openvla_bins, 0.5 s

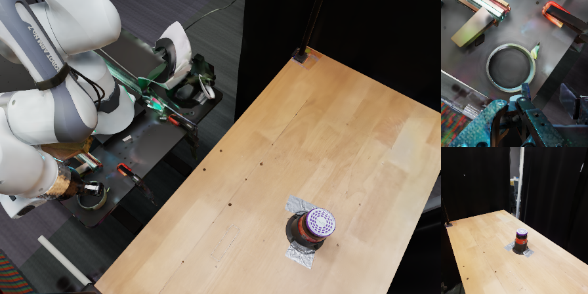R -338 114 724, 2 30 95, 99 9 -5, 40. Camera 795, 0 -45 -89

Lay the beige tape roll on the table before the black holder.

129 145 174 125 118 136 118
